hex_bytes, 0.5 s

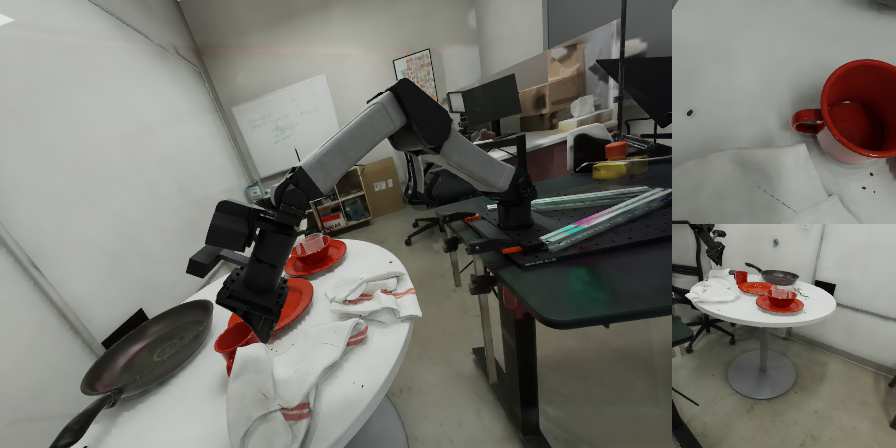R -211 263 338, -66 75 0, -1 -1 100, 30. Camera 391, -10 30 95, 95 30 0

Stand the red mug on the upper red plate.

91F9BE7CD7BE93885799C
